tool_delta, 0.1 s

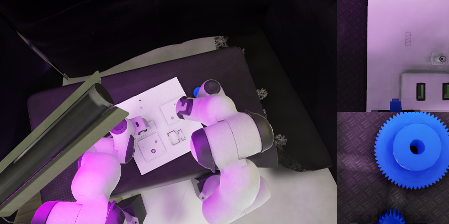R 179 1233 307, 0 100 0, 89 0 45, 31. L -181 1171 141, 1 100 0, 89 -1 45, 9. Camera 1257, 0 98 21, 100 0 0

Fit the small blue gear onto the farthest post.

R500500500500500500501 L496517510500500500491
